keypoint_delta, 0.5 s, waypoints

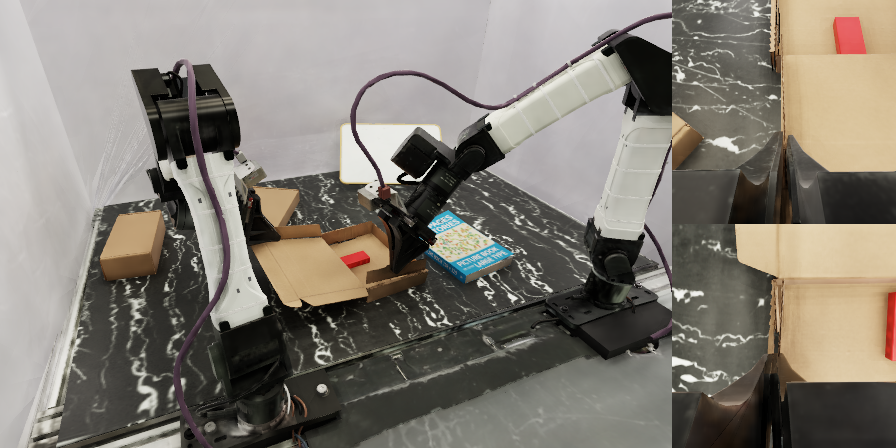R 105 440 605, -61 73 -31, -45 1 89, 1. L -124 431 699, 86 29 43, 45 -1 -89, 1. Camera 506, 0 51 86, 100 0 0

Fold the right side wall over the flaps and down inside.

R502499499507500487493500513 L500500500498500504502500496
